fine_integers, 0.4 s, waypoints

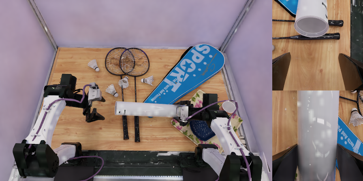R 219 -186 118, 28 84 -46, 88 -4 48, 64. L 191 167 202, 6 -88 -48, -100 -8 2, 87. Camera -162 14 982, 50 0 -86, 1 -100 1
21897,-18579,11838,-14922,-19049,-13945,6412,19061,16705,20215,16422,-14960,9548,8677

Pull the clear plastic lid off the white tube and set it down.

21839,-18639,11694,-14969,-19060,-13907,4322,20035,12063,19171,16513,-14978,9557,8677
